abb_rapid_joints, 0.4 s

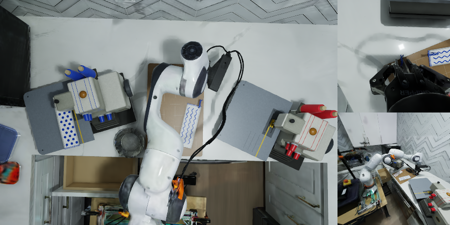R joints -2 46 -15 -62 -5 106 -82, 726 -203 37, -10 -25 -96, -94 34 1, 36. Camera 536 -60 1147, 3 0 -100, 7 -100 0
MoveAbsJ [-1.7,46.3,-15.2,-61.6,-4.6,106.0,-81.7], vmax, fine, tool0;
g_MoveTo 35.9;

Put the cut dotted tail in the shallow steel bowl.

MoveAbsJ [-1.9,44.7,-14.8,-64.7,-4.4,108.6,-83.6], vmax, fine, tool0;
